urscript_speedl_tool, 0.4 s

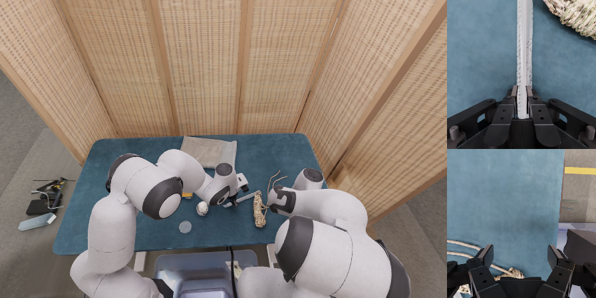R 327 984 436, 0 100 0, 6 0 -100, 70. L 71 1076 546, 16 98 7, 42 0 -91, 10. Camera 1098, 2 77 64, 100 -2 0

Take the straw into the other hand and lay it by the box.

speedl(in_tool([-0.105, -0.036, -0.067, -0.01, -0.07, 0.00]), a=5) # right
rq_move(67) # right
speedl(in_tool([-0.003, -0.007, -0.006, 0.00, 0.00, 0.00]), a=5) # left
rq_move(255) # left
